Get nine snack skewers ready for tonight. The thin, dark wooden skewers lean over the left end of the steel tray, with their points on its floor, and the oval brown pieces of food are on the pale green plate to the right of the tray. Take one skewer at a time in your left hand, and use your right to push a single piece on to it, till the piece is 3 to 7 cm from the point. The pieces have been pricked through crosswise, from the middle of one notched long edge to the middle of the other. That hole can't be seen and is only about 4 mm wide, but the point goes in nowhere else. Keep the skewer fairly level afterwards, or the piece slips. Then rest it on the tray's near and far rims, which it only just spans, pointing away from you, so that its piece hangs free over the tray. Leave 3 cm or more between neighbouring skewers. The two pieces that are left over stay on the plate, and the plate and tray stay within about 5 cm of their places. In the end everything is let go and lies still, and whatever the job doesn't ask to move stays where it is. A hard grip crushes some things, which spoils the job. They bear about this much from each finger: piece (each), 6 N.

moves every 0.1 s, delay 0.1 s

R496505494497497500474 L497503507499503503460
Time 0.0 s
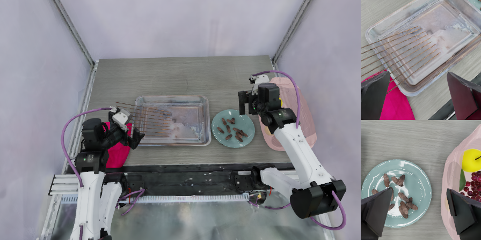C561 R572688374501561579599486509086 L449686345555539573579502439086

R491509489493494500474 L493506513497507506460
R485517480488489500481 L488509523495512511460
R479522474484485501500 L486505529496517514470
R475525469481482501500 L487500532499522515475
R474527467480481501500 L488499532500524516488
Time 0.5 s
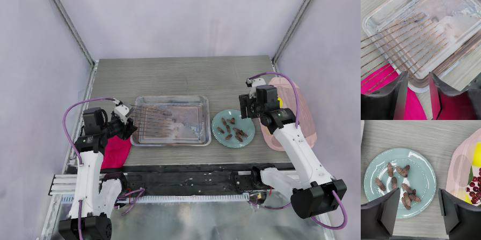C561 R569692369495569572598488518061 L445693352555554563575501434024

R474527466479481500500 L487501530500525516500
R474526466480481501500 L487499530500525516500
R477523469482483501500 L485501529498525516500
R480519472484484501500 L484504529497524516500
R487513480489489501500 L482507527496523517500
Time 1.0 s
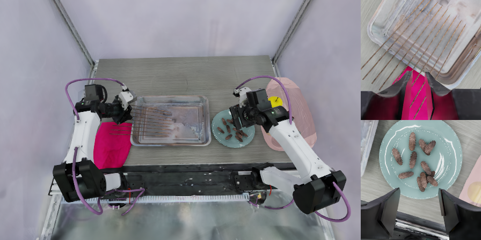C561 R561702359482583552592495539061 L439697367558569543554507416018

R492508487493493500500 L481508526495522517500
R496504492496496500500 L481509525494522518500
R497503494497497500500 L481508524493522518500
R498503495498497500500 L482509523492523518500
R498502496498497500500 L483509522491523518500
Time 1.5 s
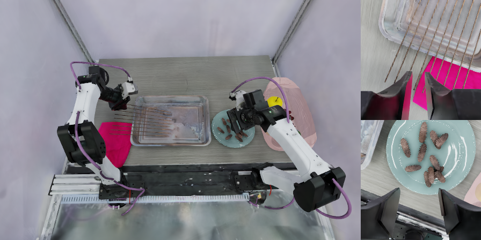C561 R559704355479586546590498544061 L430702382550583524530509405018

R498502497498497500500 L483509521490523518500
R498502497 L482509518490521517500
R499501499 L487505507491516513500
L490507500491514510500
L492506497492512509500
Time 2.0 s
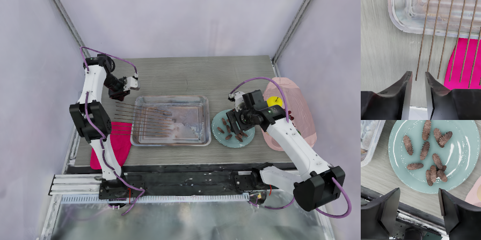C561 R558704354478587543588499547061 L424708395536593508507506400018

L493506501493511508500
L495506500494509506500
L498507496495506504500
L500505493496505502500
L501503493497504501500
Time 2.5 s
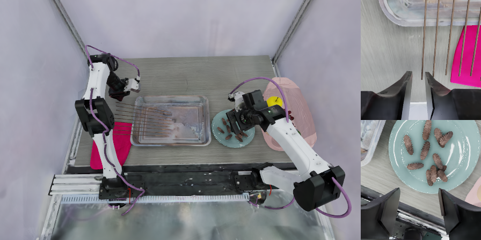C561 R558704354477588543588500547061 L421712398529596500497501400018

L502506494497503500500
L502509494497503500500
L502510495497503500500
L502509496497502500500
L503505496
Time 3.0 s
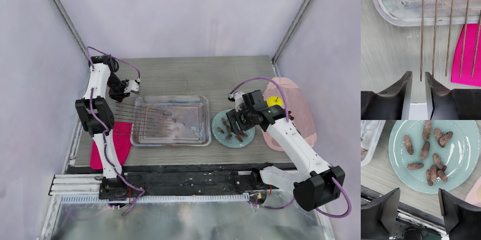C561 R558704354477588543588500547061 L420714397528596499496500400018

L503504496
L503502495498502500500
L503502494498502499500
L504502494497502499500
L504501494497502499500
